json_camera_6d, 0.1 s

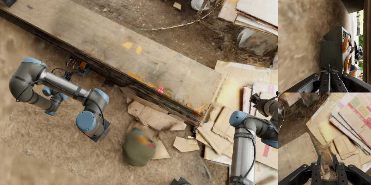R 642 61 996, 15 -7 99, 55 84 -2, 32. L -607 -176 1613, 36 -58 73, 28 -68 -67, 0. Camera 1545, 0 -31 -95
{"right": {"position": [0.642, 0.061, 0.996], "rotation": [0.824, -0.541, -0.167, 0.545, 0.838, -0.024], "gripper": 0.032}, "left": {"position": [-0.607, -0.176, 1.613], "rotation": [-0.889, -0.450, 0.081, 0.284, -0.683, -0.673], "gripper": 0.000}}

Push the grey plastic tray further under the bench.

{"right": {"position": [0.642, 0.061, 0.996], "rotation": [0.824, -0.542, -0.166, 0.546, 0.838, -0.024], "gripper": 0.032}, "left": {"position": [-0.615, -0.178, 1.627], "rotation": [-0.878, -0.461, 0.133, 0.210, -0.619, -0.757], "gripper": 0.000}}
